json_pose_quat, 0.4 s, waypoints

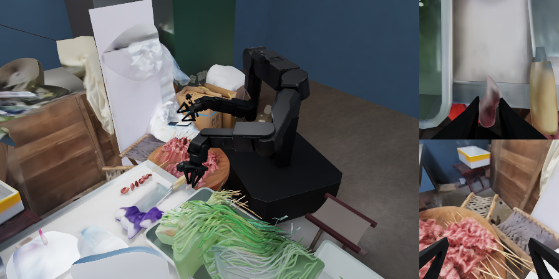R 445 -233 206, 94 1 -35, 1 -100 0, 99. L 565 339 197, 31 28 -91, 49 -87 -10, 24. Camera 843 1303 1116, -29 -77 -56, -94 35 0
{"right": {"position": [0.445, -0.233, 0.206], "rotation": [0.003, -0.823, -0.001, -0.569], "gripper": 0.099}, "left": {"position": [0.565, 0.339, 0.197], "rotation": [0.100, -0.948, -0.238, -0.186], "gripper": 0.024}}

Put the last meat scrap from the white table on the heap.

{"left": {"position": [0.530, 0.216, 0.198], "rotation": [0.072, -0.973, -0.099, -0.195], "gripper": 0.019}}
